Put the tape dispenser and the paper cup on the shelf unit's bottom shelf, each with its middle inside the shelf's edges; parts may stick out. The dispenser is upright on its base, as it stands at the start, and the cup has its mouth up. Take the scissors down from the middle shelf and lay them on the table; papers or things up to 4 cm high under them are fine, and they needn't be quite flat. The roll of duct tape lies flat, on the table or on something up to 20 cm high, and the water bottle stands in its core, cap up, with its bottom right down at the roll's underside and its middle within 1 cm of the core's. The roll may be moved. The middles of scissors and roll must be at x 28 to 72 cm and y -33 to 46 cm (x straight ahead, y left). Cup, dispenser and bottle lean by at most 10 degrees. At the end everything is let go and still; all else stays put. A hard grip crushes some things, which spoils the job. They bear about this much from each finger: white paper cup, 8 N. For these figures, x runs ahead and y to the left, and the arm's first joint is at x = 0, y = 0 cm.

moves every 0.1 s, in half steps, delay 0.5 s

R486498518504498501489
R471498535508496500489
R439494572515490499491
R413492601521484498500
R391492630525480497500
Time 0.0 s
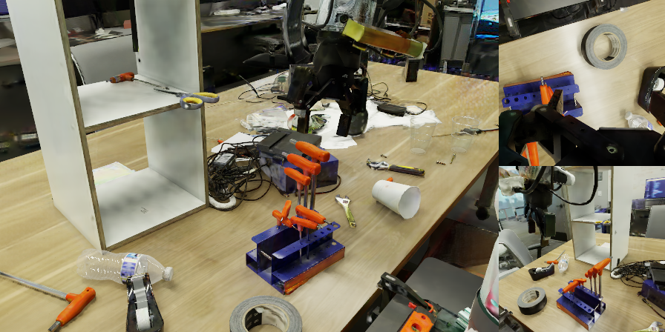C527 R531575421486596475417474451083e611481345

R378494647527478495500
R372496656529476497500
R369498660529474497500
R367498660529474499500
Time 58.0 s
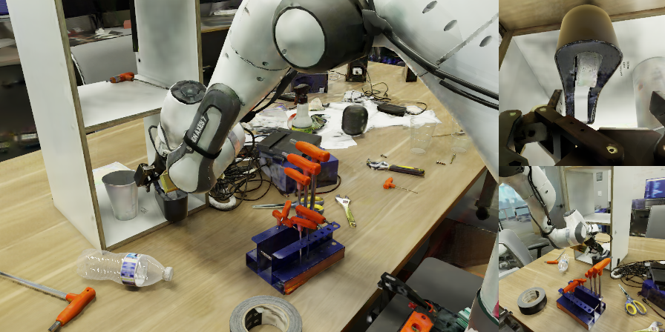C527 R446636490470585544417499444083e532519400

R493512346507430507500
R501520380505446507500
R506514428503466505500
R508506461501478504500
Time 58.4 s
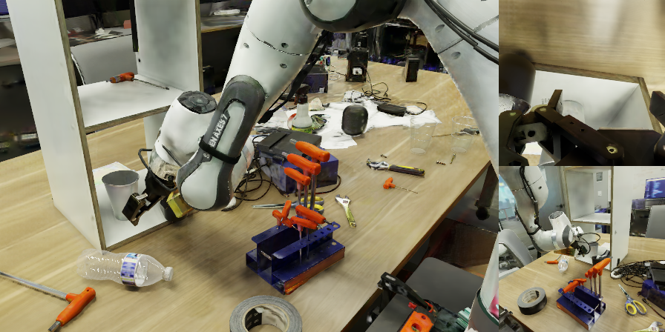C527 R441639455457587524450499414083e538511401

R508496479502486502500
R507490487502490502500
R507488487502492502500
R505488485500492502500
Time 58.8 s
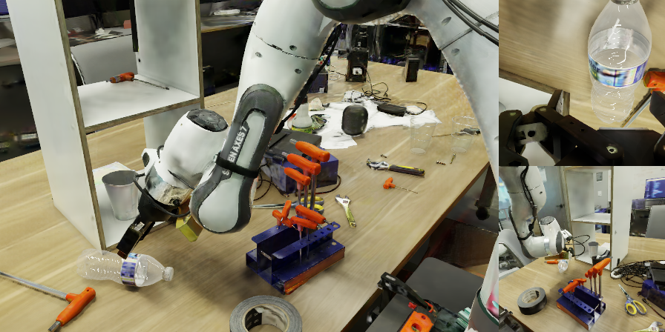C527 R438643436449585512476500403083e540511403

R507490485500494500500
R510492492
R509494496
R507492497
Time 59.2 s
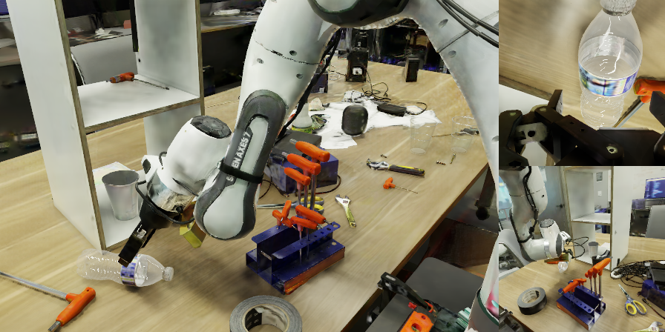C527 R438644435448585511479500402083e540512405

R504492499
R502494498
R502496500
hold
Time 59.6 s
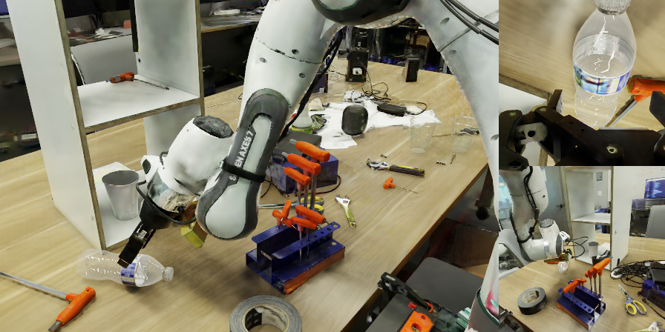C527 R439643434448585510482500402083e541512406

hold
hold
hold
hold
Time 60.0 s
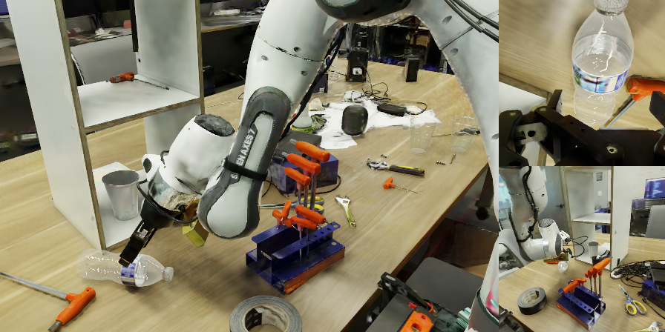C527 R439642433448585510482500402083e542511405

hold
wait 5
R497510504
R497518506
R495530505
